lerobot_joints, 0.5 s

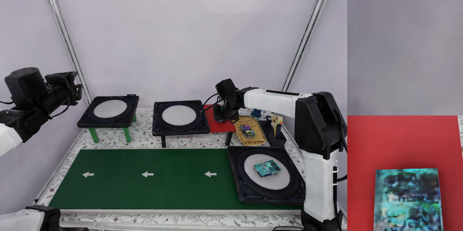R joints 26 115 94 -34 14 19, 480 -207 142, 60 3 -80, 5 -100 1, 49. L joints -9 57 56 -1 -5 -91, 359 354 403, 100 -7 -2, 2 0 100, 41. Camera -200 -4 667, 80 3 -60, 2 -100 -2
{"right_j1.pos": 26.1, "right_j2.pos": 115.2, "right_j3.pos": 93.6, "right_j4.pos": -34.3, "right_j5.pos": 13.8, "right_j6.pos": 18.5, "right_grip.pos": 56, "left_j1.pos": -8.9, "left_j2.pos": 57.4, "left_j3.pos": 56.5, "left_j4.pos": -0.8, "left_j5.pos": -5.5, "left_j6.pos": -90.6, "left_grip.pos": 47}

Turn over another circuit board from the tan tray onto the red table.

{"right_j1.pos": 26.1, "right_j2.pos": 115.2, "right_j3.pos": 93.6, "right_j4.pos": -34.3, "right_j5.pos": 13.8, "right_j6.pos": 18.5, "right_grip.pos": 89, "left_j1.pos": -8.9, "left_j2.pos": 57.4, "left_j3.pos": 56.5, "left_j4.pos": -0.5, "left_j5.pos": -5.5, "left_j6.pos": -90.6, "left_grip.pos": 47}
